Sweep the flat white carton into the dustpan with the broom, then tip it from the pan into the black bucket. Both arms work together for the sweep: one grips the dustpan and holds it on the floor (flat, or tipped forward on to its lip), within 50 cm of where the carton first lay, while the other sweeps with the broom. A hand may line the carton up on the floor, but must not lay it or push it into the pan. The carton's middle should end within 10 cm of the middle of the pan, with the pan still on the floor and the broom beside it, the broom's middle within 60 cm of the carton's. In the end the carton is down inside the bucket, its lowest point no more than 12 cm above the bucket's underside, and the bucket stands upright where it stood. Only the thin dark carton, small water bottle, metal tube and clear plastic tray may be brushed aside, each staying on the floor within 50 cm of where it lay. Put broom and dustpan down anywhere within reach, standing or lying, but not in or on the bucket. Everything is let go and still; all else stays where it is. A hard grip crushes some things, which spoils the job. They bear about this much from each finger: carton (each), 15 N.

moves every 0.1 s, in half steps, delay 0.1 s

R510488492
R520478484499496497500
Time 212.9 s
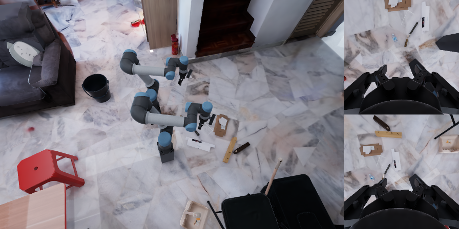C560 R561830415499600501456500410085 L522833536498600501460500408085

R544450464499492497500
R565426447499488494500
R592396417497484493500
R612372389497480491500
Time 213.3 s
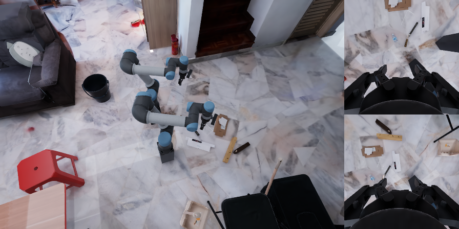C560 R567824411502600500460501408085 L522833536498600501460500408085

R622360360495478492500
R624352337494478491500
R616356313493478493500
R607362298493478496500
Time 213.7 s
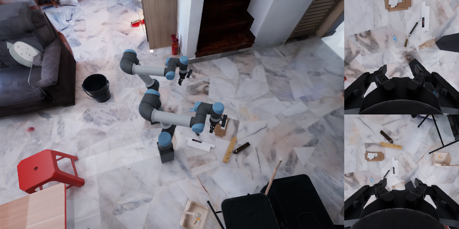C560 R582806394506600498468500405085 L522833536498600501460500408085

R590372280492480497500
R575382267493480500500
R554396254493482500500
R537408245493484503500
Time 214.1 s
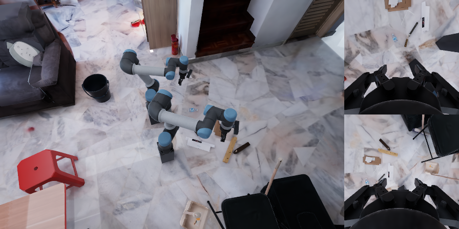C560 R593790368508600495477497403085 L522833536498600501460500408085

R512422239495486504500
R495432235495488504500
R470446233497488505500
R453456234498490506500
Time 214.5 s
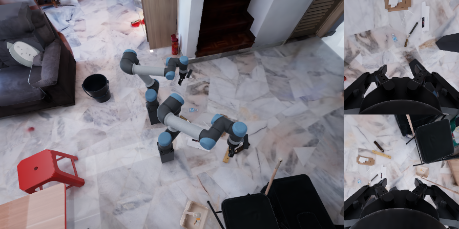C560 R595781337507600493483495402085 L522833536498600501460500408085

R429468237500490507500
R411478240502492508500
R391488248503494509500
R375494255505494508500
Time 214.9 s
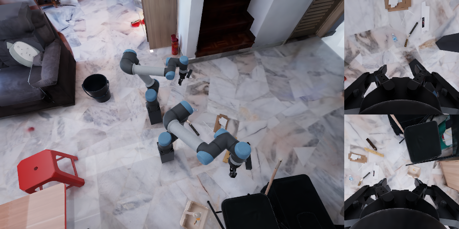C560 R587776305505600493487494401085 L522833536498600501460500408085

R357504264505496508500
R342510274507496507500
R327516288507498507500
R315522299510498507500
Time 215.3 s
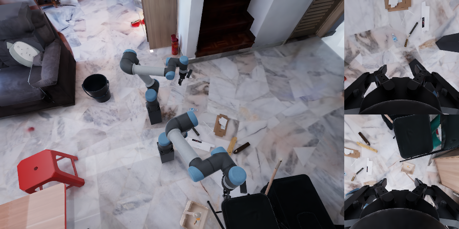C560 R570776277502600495489495401085 L522833536498600501460500408085

R321524327508500505500
R330526350509500504500
R360524385508500503500
R389520414508500503500
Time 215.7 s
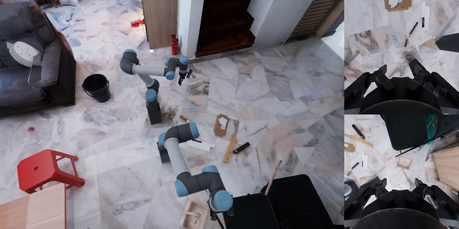C560 R550778256500600498489498401085 L522833536498600501460500408085

R424516444
R454512468
R473508483
R487506491
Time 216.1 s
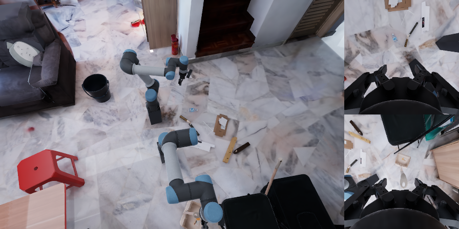C560 R541780250499600500490500401085 L522833536498600501460500408085

R492506495
R495506497
R497504498
R498504499
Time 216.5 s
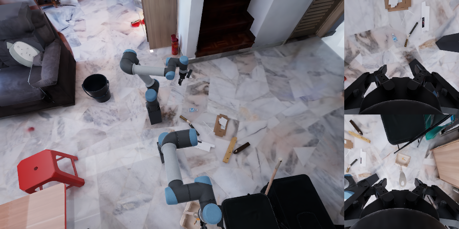C560 R540780249499600500489500401085 L522833536498600501460500408085

hold
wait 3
R501508498
R500516496
R502538494
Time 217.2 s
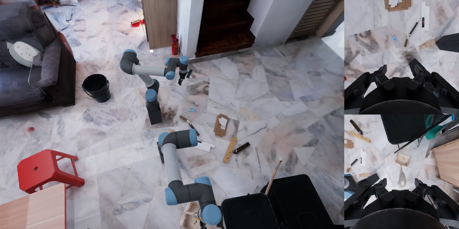C560 R540781249499600501489501401085 L522833536498600501460500408085

R500556493498502499500
R500572496
R499582497
R500576500498502499470
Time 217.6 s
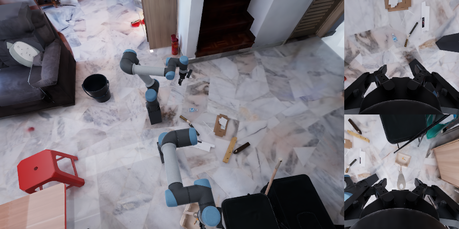C560 R540789248499600501489501401085 L522833536498600501460500408085

R501568503498500499470
R501554503498500499463
R501544503498500499463
R501528503498500499460
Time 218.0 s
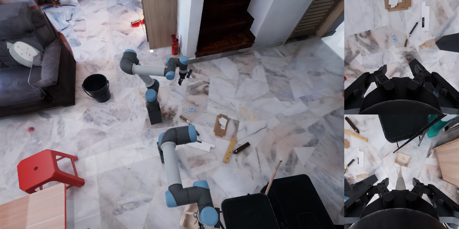C560 R540797247499600501489501401058 L522833536498600501460500408085

R501516503498500499460
R501508503498500499460
R501502503498500499460
R501498503498500499463
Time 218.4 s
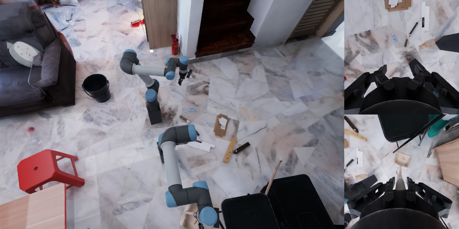C560 R540800247499600501489501401024 L522833536498600501460500408085

R501496503498500499476
R501496503498500499477
R501496503500500500477
R501496503500500500477
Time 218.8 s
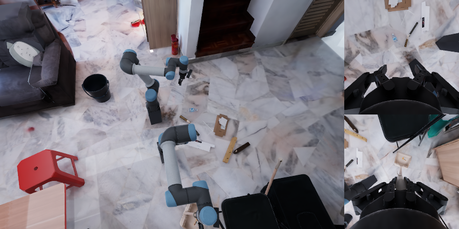C560 R540800248499600500489500401023 L522833536498600501460500408085

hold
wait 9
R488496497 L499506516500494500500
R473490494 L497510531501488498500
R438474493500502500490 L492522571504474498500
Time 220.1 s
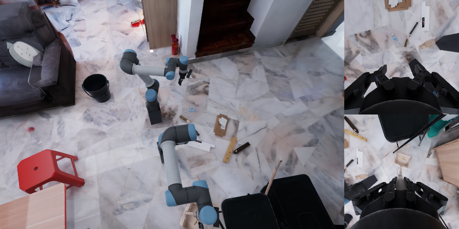C560 R540799248499600500489500401023 L522833537499600501461500408085

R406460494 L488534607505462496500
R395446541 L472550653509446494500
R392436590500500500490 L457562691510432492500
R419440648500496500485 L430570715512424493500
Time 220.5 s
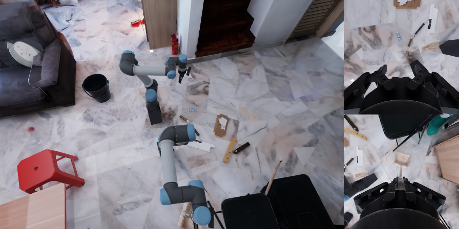C560 R530794250499600500488500401010 L520838551500600503477503403085

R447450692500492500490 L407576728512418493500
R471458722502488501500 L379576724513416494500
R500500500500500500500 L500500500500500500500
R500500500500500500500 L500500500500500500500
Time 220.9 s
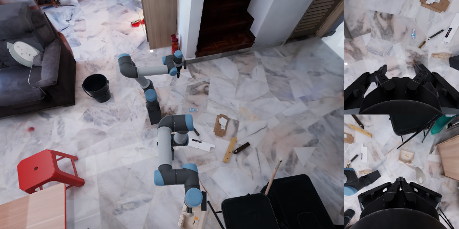C560 R524787271499600500491500400001 L510846576501600508509508401085

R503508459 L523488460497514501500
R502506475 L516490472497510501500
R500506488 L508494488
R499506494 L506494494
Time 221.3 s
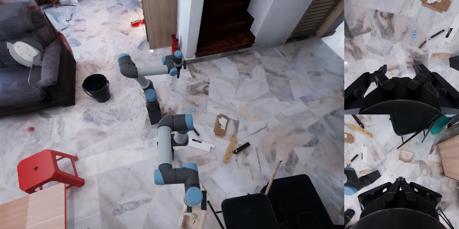C560 R524788266499600500490500400001 L512845571501600507503507400085

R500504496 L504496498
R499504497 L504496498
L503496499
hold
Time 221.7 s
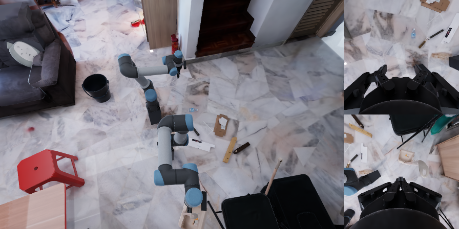C560 R524788265499600500490500400001 L513844571501600507502507400085

hold
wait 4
R502486497
R505472492
R520452465500496500540
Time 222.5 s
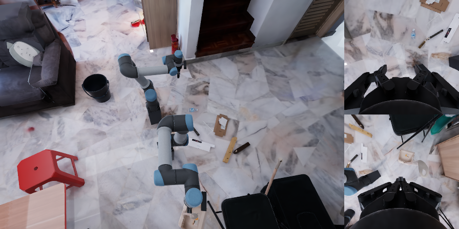C560 R524788265499600500490500400001 L513844571501600507502507400085

R535438439500494500540
R552450409500490500540
R565466389500488500540
R562484397502488501540
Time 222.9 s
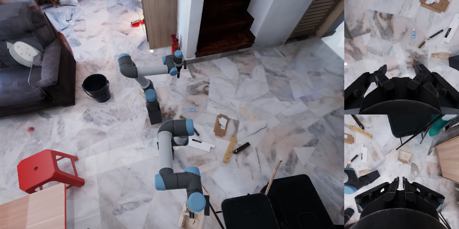C560 R528781257499600500493500400027 L513844571501600507502507400085

R556494410502490501540
R540500438502492501540
R527502462500496500540
R516500482500496500536
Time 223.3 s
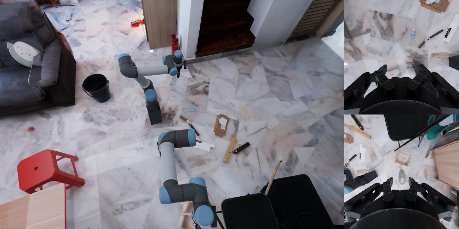C560 R533781246499600500496500400063 L513844571501600507502507400085

R510500492500498500522
R507500497500498500508
R504500500
R504500500
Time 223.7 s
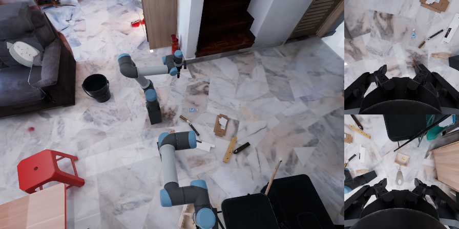C560 R534781245499600500497500400085 L513844571501600507502507400085

R503498502
hold
hold
hold
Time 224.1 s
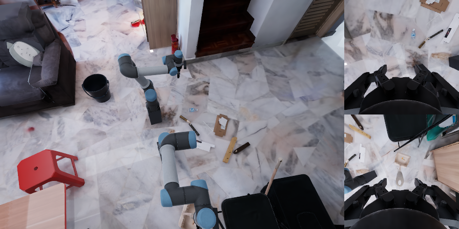C560 R535781246499600500497500400085 L513844571501600507502507400085

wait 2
R501508503
R502518504
R505538508500502500500
R505556510
R505572510
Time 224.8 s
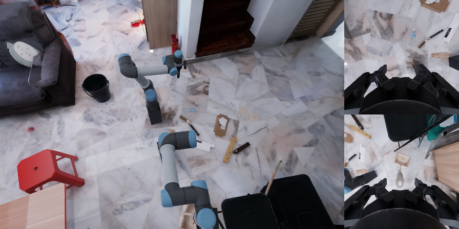C560 R535784246499600501497501400085 L513844571501600507502507400085

R503582509
R503576507497502501470
R501568506497502501470
R500556504497502501463
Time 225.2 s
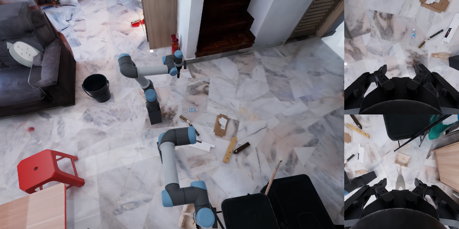C560 R536794246499600501496501400085 L513844571501600507502507400085

R500544504500502500463
R500530504500500500460
R501518503500500500460
R501510503498500499460
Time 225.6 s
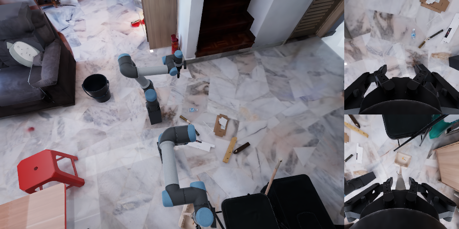C560 R536799247499600501496501400048 L513844571501600507502507400085

R499504502497500501460
R499500502497500501463
R499498502497500501476
R499498502500500500477
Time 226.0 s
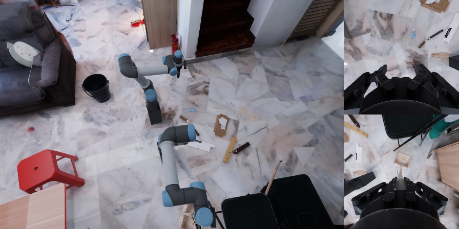C560 R536800247499600500496500400023 L513844571501600507502507400085

R499498502500500500477
R499498502500500500477
hold
R499488502 L492504512503496499500
R497480501 L486508522503492499500
R493464503500502500490 L467518550504480498500
R490450505 L451526576506470499500
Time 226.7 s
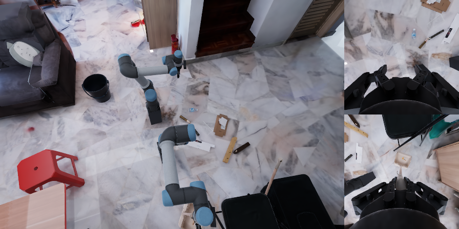C560 R536798247499600500496500400023 L512845573501600508504508400085

R478448512 L422538609507458497500
R468450520 L397548633509448497500
R455456533 L369554647511440498500
R446458543 L349558652511434498500
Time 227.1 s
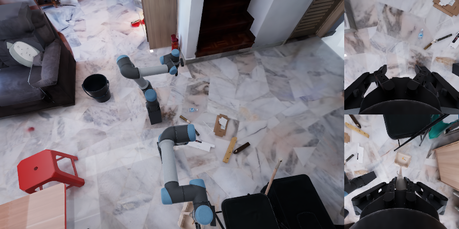C560 R533792249499600500496500400023 L503849586501599511522510403085

R443460573 L328560644511432498500
R444462597500498500490 L315560635513430499500
R456466634500494500490 L303560620512430500500
R467468662500492500490 L293560606512432500500
